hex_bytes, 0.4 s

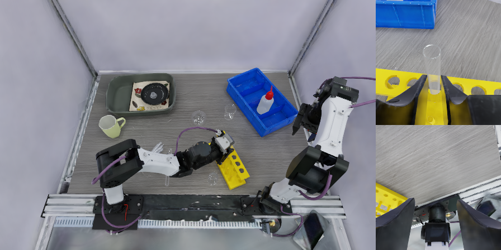R 423 744 394, 7 99 14, 88 0 -48, 54. L 157 819 376, 85 19 49, 50 1 -87, 15. Camera 951, -2 86 51, 100 2 0

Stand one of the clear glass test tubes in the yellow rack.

8008008008008008005EA76780180E800800800FFF
